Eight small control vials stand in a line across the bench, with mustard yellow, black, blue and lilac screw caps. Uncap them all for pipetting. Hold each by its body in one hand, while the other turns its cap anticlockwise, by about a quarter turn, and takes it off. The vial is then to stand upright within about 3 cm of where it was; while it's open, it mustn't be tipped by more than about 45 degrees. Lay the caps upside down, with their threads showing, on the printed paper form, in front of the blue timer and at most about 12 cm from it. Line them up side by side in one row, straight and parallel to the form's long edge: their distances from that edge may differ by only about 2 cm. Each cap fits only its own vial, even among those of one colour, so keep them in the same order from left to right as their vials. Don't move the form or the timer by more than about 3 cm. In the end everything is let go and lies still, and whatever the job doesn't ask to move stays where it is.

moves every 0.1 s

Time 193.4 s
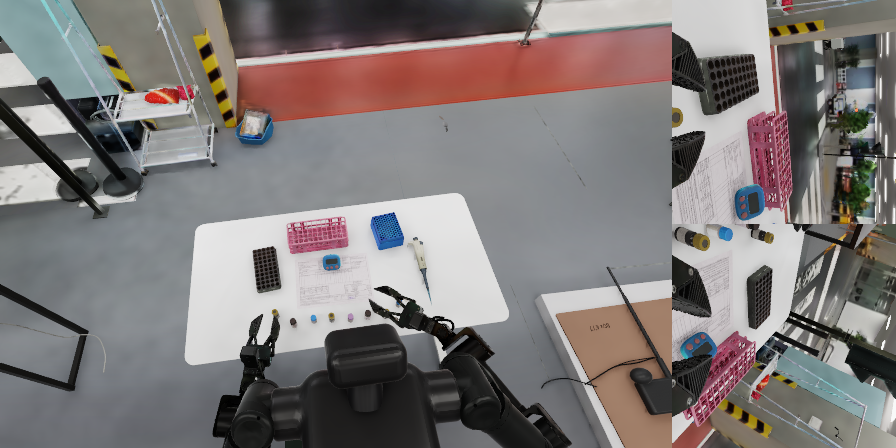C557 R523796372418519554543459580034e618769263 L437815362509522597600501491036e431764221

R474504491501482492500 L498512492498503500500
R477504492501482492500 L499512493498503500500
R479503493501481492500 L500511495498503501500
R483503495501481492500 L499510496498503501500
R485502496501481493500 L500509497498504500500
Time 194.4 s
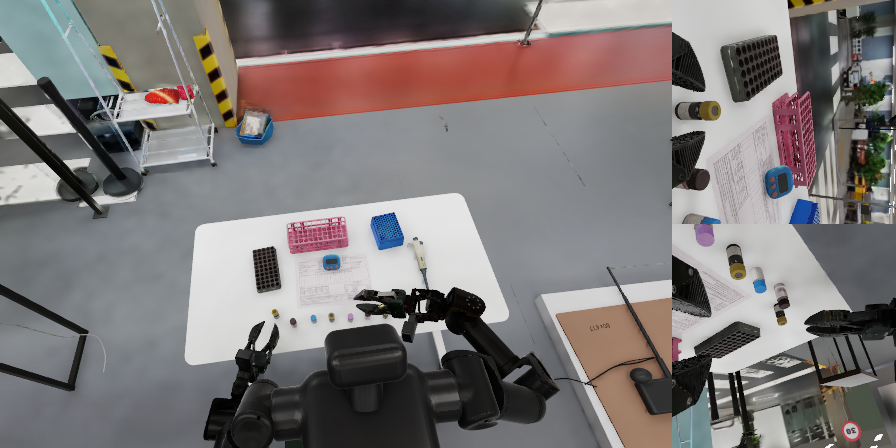C557 R510799367408533519472407525034e621770292 L437824358520528594598500479036e426763223

R502499503551482490500 L500506500498504501500
R501497503549483491500 L500504501498504500500
R500496502530490494500 L499502501
R499496500529490494500 L499503501499502500500
R499498499523491496500 L500502500
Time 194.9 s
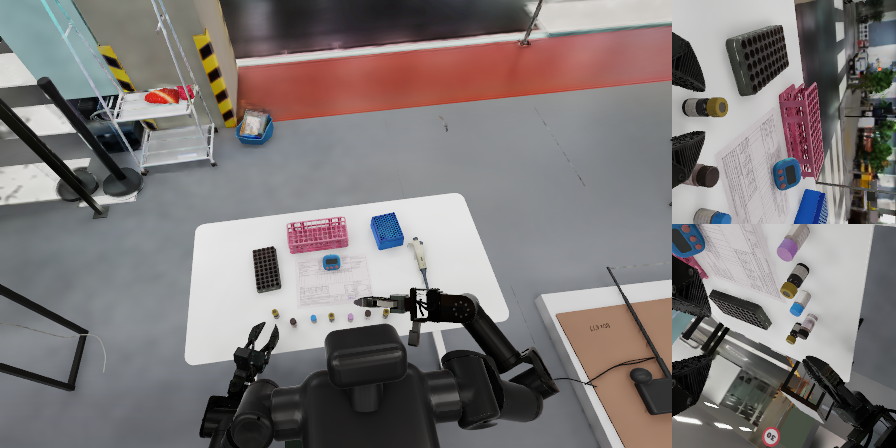C557 R511799368408533519462419455034e621770293 L437826358525531592597500474036e423763224

R499498499529489494500 L499502501
R500499500524492495500
R498499495531488494500 L500502500
R497493494530489496500 L501503500
R494485487522492499500 L502504501
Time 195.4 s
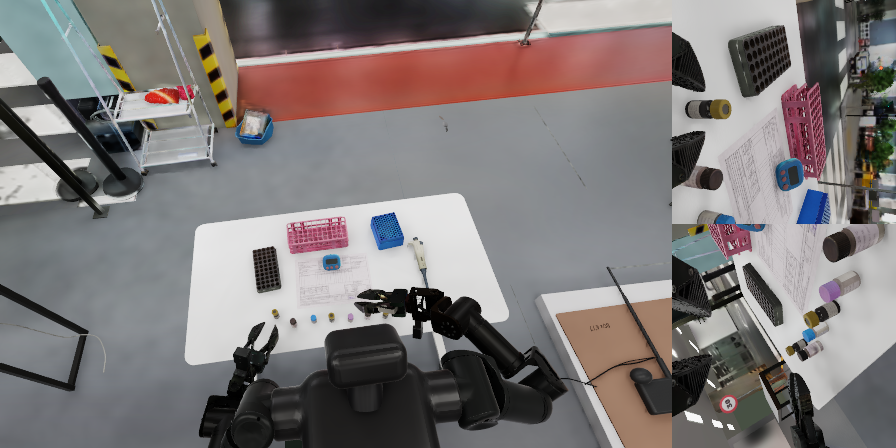C557 R510797368407531520467456416034e624766291 L437828358525531592596500474036e423763225

R492479486517495501500 L502504501
R493480488514496501500 L501503501
R494483490511497501500 L501502501
R496486492510497500500 L501501501
R496489493510497500500 L502502501
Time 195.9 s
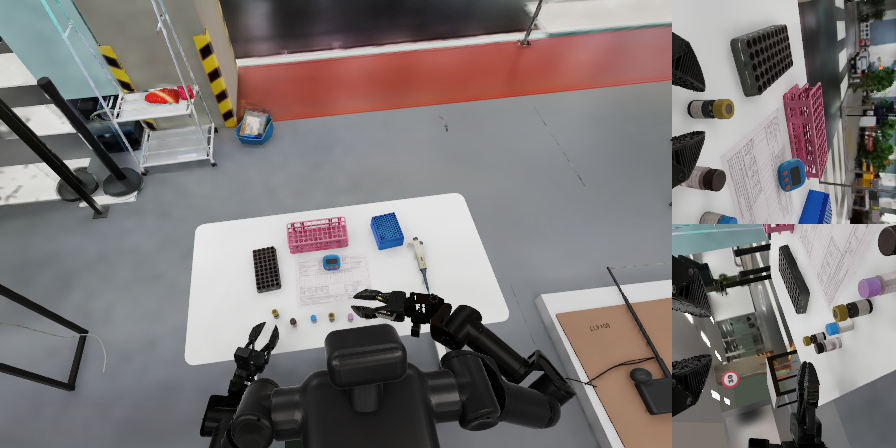C557 R507788363406526521473477407034e627764287 L437829359525531592596500474036e423764225

R497490495509497501500 L501502500
R498493495506498501500 L501501500
R499496496504499500500 L501501500
R498495496506498500500 L501501501
R498494497509497500500 L502502501
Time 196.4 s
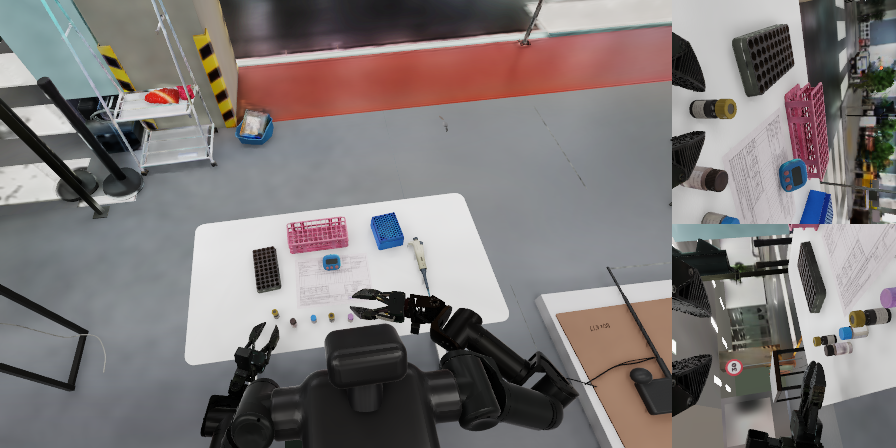C557 R506784361405522520477489403034e628763286 L437830359525531592596500474036e423765226

R498494496510497501500 L502502501
R498496496508498501500 L501501501
R499499498503499500500
R500500499
hold
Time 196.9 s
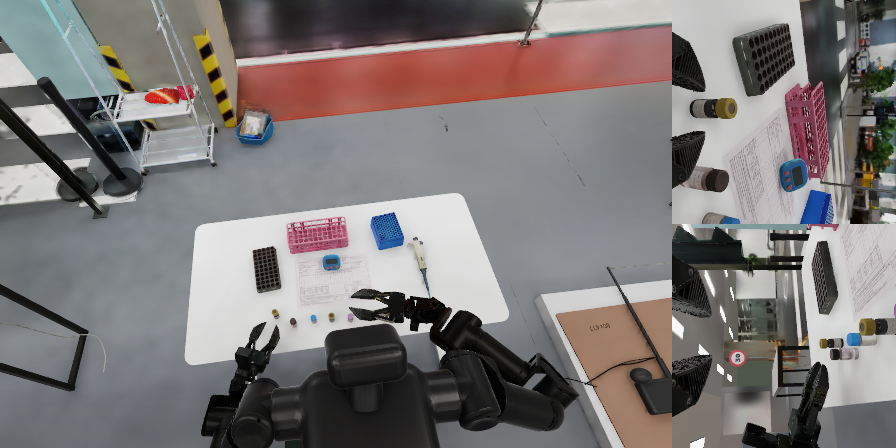C557 R506783360404520520479497402034e628763285 L437830359525531592596500474036e424766227

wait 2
L502508509
L503516517
L504518522
L504518523
L504513520
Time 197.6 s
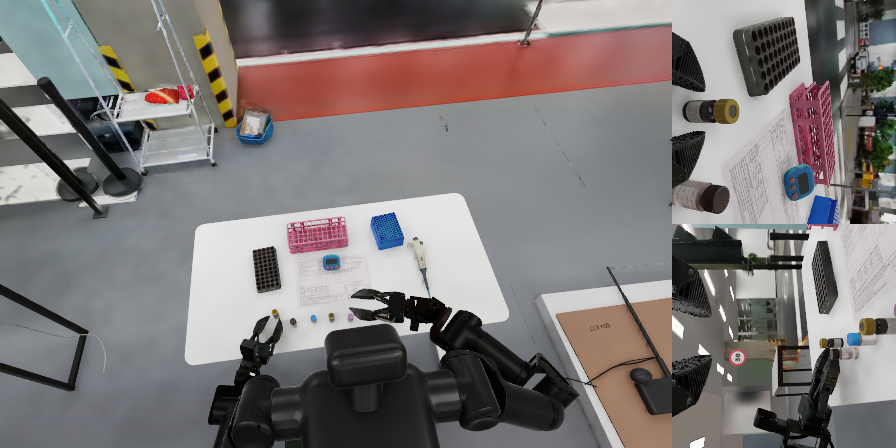C557 R506783360404520519480497402034e628763285 L438837368525531592596500474036e425773234

L504509516
L504505511
L503504508
L501502504500501500473
L500502502500500500473
